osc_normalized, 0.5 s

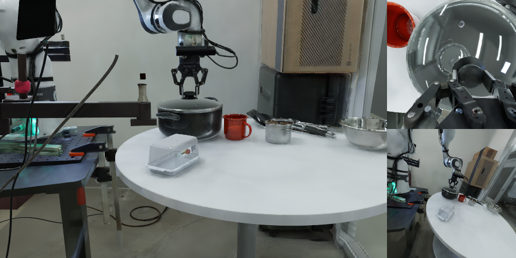R 488 177 155, -1 -1 -100, -100 -2 1, 44. Camera 341 -1095 346, 12 96 -25, 99 -13 0

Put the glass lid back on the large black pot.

[0.001, 0.000, 0.001, 0.000, 0.000, 0.000, 0.92]
